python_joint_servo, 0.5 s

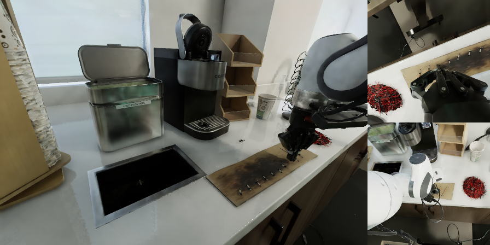R joints 13 -2 -21 -152 -1 149 16, 412 -56 26, -3 1 -100, 40 91 0, 5. Camera 262 484 331, 74 -53 -42, -56 -83 4
arm.servo_j([0.222, -0.041, -0.365, -2.650, -0.018, 2.593, 0.278])
arm.gripper.move(0.005)

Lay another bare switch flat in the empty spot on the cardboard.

arm.servo_j([0.224, -0.045, -0.361, -2.685, -0.030, 2.656, 0.320])
arm.gripper.move(0.000)
